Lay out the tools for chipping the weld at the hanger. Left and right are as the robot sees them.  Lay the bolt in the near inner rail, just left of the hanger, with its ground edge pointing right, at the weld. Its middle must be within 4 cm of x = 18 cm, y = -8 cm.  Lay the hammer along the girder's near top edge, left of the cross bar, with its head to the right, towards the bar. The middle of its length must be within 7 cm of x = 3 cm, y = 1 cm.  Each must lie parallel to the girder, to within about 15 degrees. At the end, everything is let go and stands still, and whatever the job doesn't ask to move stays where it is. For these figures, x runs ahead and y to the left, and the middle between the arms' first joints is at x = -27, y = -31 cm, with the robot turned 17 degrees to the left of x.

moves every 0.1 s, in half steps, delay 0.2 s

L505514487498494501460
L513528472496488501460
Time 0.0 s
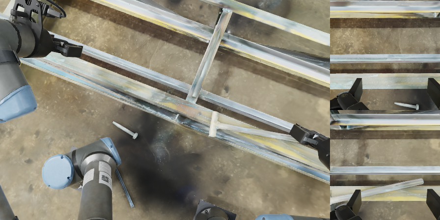C576 R600650271518587547593500464088 L431650337517587546593501462088

L523550450491474502460
L528562437489466503467
L535580418483452504483
L539590409481446503493
L543600404479440501500
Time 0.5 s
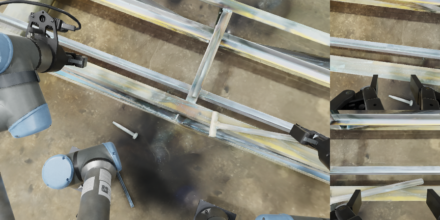C576 R600650271518587547593500464088 L435660328509590542598501478044

L542604405480442499500
L538610413480440497500
L535618418479440495500
L530626431479440493500
L528632439480440491500
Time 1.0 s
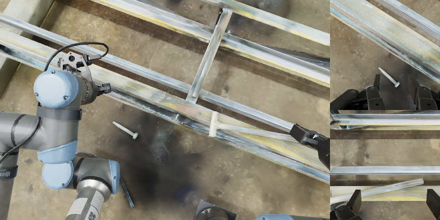C576 R600650271518587547593500464088 L444683307493596527597500524040

L522638454482440489500
L519642464483440487500
L514644479483442485500
L510644486485442484500
L506644493489450487500
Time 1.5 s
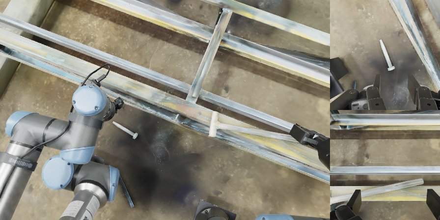C576 R600650271518587547593500464088 L450713296493599509576500565040

L503644495493460488500
L504644499495478495500
L502646499497490497500
L503640497
L501636496
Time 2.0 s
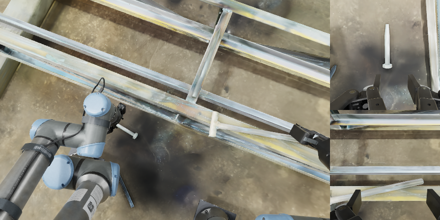C576 R600650271518587547593500464088 L451746294500600501552499585040

L503620497
L503610497
L503590497
L502580499
L500560498
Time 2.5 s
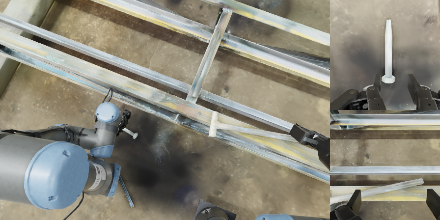C576 R600650271518587547593500464088 L452774294500600500552500586040

L500550498
L500526498
L500512500
hold
hold
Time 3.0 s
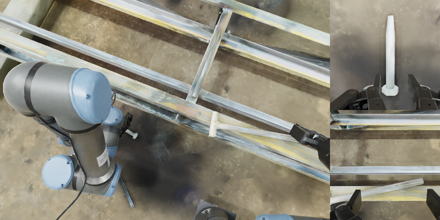C576 R600650271518587547593500464088 L452785294500600499552500586040

hold
L500522502
L498546501
L494568499
L494570499
L494562499
L496554501
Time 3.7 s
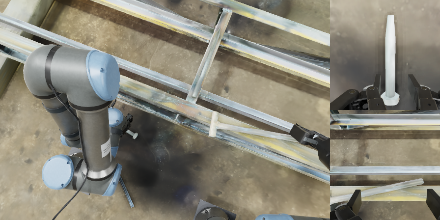C576 R600650271518587547593500464088 L451793294500600500552500586040

L496538501
L498530500
L498516500
L500508500
hold
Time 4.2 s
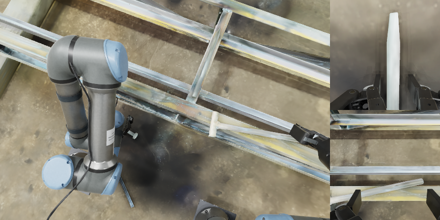C576 R600650271518587547593500464088 L450803294500600500552500586040

hold
hold
L500500500500500500460
L500500500500500500460
L500500500500500500460
L498500500500500500475
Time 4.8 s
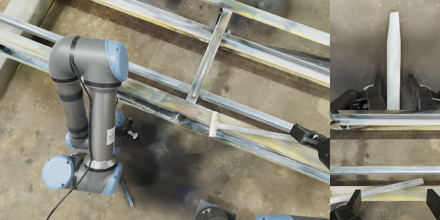C576 R600650271518587547593500464088 L450803294500600500552500586033

L498500500500500500483
L500500500500500500483
L500500498500500500483
hold
hold
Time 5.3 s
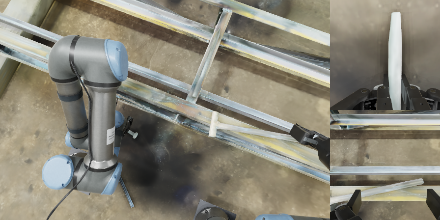C576 R600650271518587547593500464088 L450803294500600500552500586018

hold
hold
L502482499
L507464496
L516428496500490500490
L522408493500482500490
